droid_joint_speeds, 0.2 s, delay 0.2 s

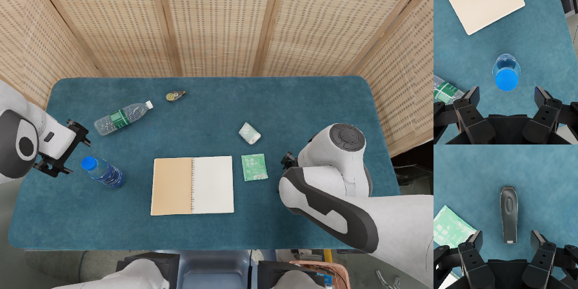R joints 17 -12 -17 -164 -7 153 1, 359 -234 111, 1 0 -100, -63 -78 0, 66. L joints 12 -31 13 -153 8 122 84, 332 410 261, 0 0 -100, -94 34 0, 76. Camera 150 15 867, 37 2 -93, 7 -100 0

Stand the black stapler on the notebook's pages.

[0.00, 0.01, 0.00, 0.00, 0.00, 0.01, 0.00, 0.23, 0.00, 0.00, 0.00, 0.00, 0.00, 0.00, 0.00, 0.11]
